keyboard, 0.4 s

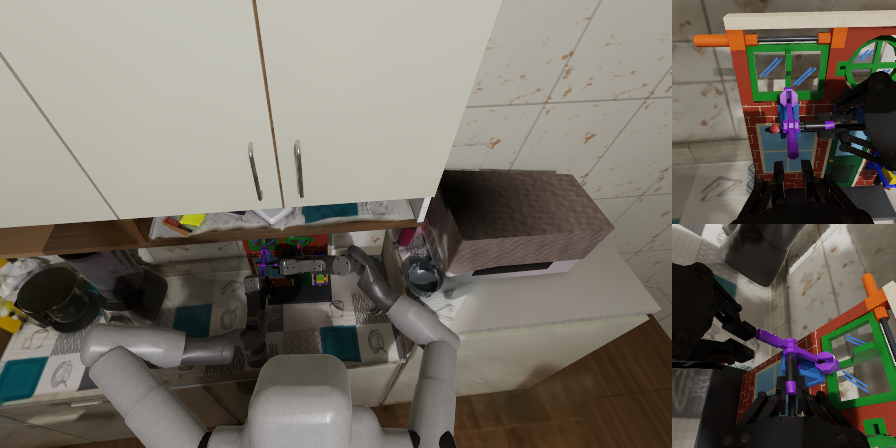R -177 950 607, -88 39 25, -6 -62 78, 9. L -212 965 559, -7 26 96, 100 -4 8, 18. Camera 1231, 2 77 63, 100 -2 0

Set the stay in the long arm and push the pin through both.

R> a3 r1 w3 i6 x9 L> x1
